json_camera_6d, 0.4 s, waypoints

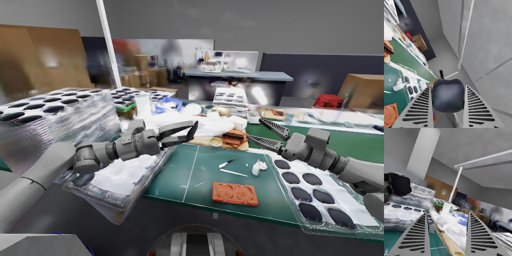R 249 4 601, -75 -42 51, 65 -63 43, 91. L -8 12 545, 96 -24 16, -1 -57 -82, 74. Base. Camera 613, 0 -87 -50
{"right": {"position": [0.249, 0.004, 0.601], "rotation": [-0.140, -0.658, -0.740, 0.648, -0.626, 0.434], "gripper": 0.091}, "left": {"position": [-0.008, 0.012, 0.545], "rotation": [-0.291, -0.785, 0.548, -0.005, -0.571, -0.821], "gripper": 0.074}, "base": [0.000, 0.000, 0.000]}

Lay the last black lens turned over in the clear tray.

{"right": {"position": [0.181, -0.029, 0.544], "rotation": [-0.039, -0.435, -0.900, 0.532, -0.771, 0.350], "gripper": 0.092}, "left": {"position": [0.059, -0.038, 0.529], "rotation": [-0.263, -0.705, 0.659, -0.350, -0.567, -0.746], "gripper": 0.063}, "base": [0.000, 0.000, 0.000]}
